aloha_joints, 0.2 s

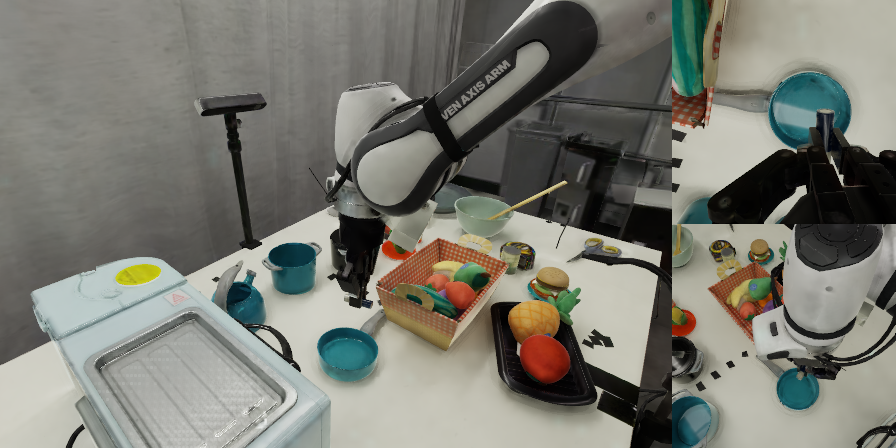R joints 10 37 -2 -99 3 137 -8, 660 101 150, -1 2 -100, -26 97 2, 14. Camera 355 531 563, 57 -69 -46, -77 -64 1
[0.169, 0.644, -0.027, -1.732, 0.055, 2.386, -0.140, 0.15]

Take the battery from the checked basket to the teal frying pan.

[0.182, 0.817, -0.027, -1.640, 0.026, 2.471, -0.176, 0.00]
